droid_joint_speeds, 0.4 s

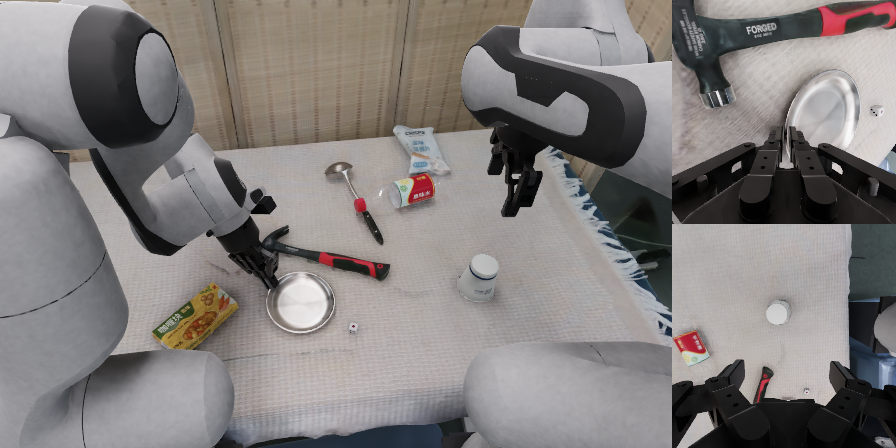R joints -1 -40 0 -153 0 112 45, 333 -256 311, 0 0 -100, -100 2 0, 85. L joints 5 13 -13 -147 -37 142 13, 365 135 35, -25 -39 -88, -47 -75 47, 7. Camera -184 25 835, 66 -3 -75, -3 -100 1

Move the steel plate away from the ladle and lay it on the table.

[0.00, 0.00, 0.00, 0.00, 0.00, 0.00, 0.00, 0.00, 0.03, 0.00, -0.03, 0.00, 0.01, 0.00, -0.01, 1.00]
